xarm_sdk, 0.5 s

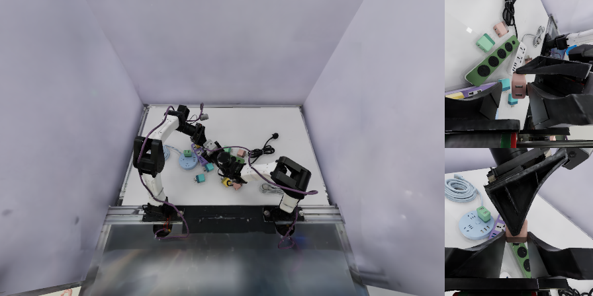R 307 75 157, 80 58 -15, 60 -74 31, 41. L 330 90 158, -12 -86 -50, -69 -29 67, 56. Camera -167 11 944, 52 -1 -86, -1 -100 0
right.set_servo_cartesian([306.8, 75.5, 156.9, 115.5, -69.9, 101.8])
right.set_gripper_position(407)
left.set_servo_cartesian([330.4, 90.3, 158.1, 126.8, -33.6, -30.6])
left.set_gripper_position(547)

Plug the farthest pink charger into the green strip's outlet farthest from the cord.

right.set_gripper_position(0)
left.set_servo_cartesian([323.4, 91.4, 167.5, 127.1, -35.0, -30.6])
left.set_gripper_position(536)
